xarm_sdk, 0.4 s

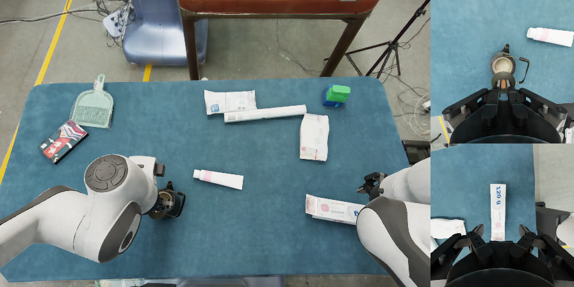R 341 -381 181, -1 -1 -100, -99 14 1, 80. L 332 165 126, -2 -2 -100, -3 -100 2, 10. Camera 226 -13 864, 38 2 -92, 4 -100 -1
right.set_servo_cartesian([341.0, -381.2, 180.8, 179.7, -0.7, -97.8])
right.set_gripper_position(798)
left.set_servo_cartesian([331.6, 165.4, 126.4, 178.6, 1.0, -1.7])
left.set_gripper_position(104)

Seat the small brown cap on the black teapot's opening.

right.set_servo_cartesian([342.9, -380.6, 180.8, 180.3, -0.5, -97.8])
left.set_servo_cartesian([336.8, 166.9, 129.9, 180.0, 0.2, -1.6])
left.set_gripper_position(0)
